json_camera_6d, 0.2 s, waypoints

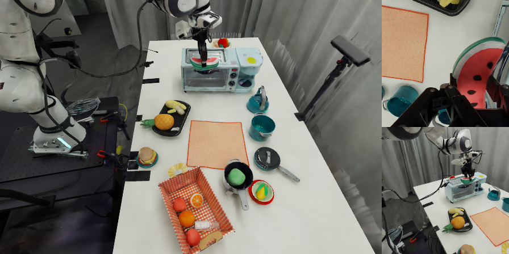R 58 -304 879, 13 66 74, -9 -74 67, 45. Camera 793, -1 -62 -79
{"arm": {"position": [0.058, -0.304, 0.879], "rotation": [-0.988, 0.148, 0.036, -0.086, -0.737, 0.670], "gripper": 0.045}}

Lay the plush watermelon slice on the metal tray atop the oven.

{"arm": {"position": [0.059, -0.333, 0.894], "rotation": [-0.992, 0.116, 0.050, -0.047, -0.708, 0.705], "gripper": 0.006}}
